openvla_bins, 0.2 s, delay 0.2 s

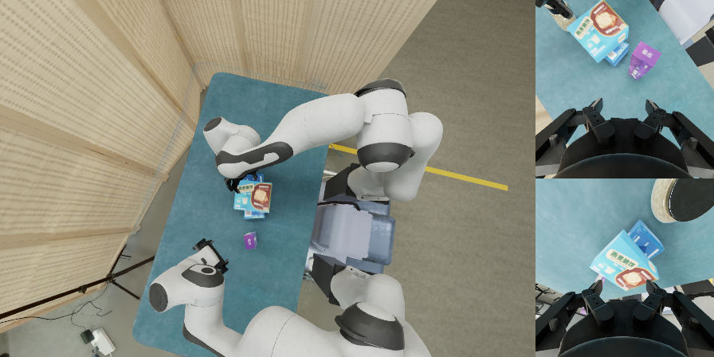R -89 27 930, 26 61 75, 75 -62 24, 85. L -190 285 843, 24 -1 97, 65 75 -15, 83. Camera 1092, 0 -19 -98

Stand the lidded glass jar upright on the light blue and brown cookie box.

127 112 134 138 117 117 254 128 128 128 128 128 128 251
